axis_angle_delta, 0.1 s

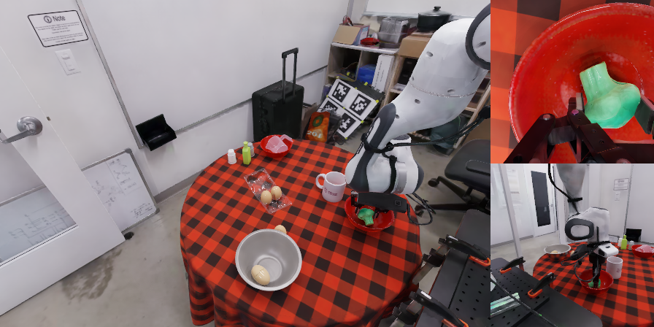R 423 -177 29, 0 -1 -100, 91 41 0, 53. Camera 282 508 760, 59 -51 -63, -69 -72 -7

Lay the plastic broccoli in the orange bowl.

position: -0.1 0.1 0.1; rotation: 0.84 0.54 0.01 0.4; gripper: 7.3
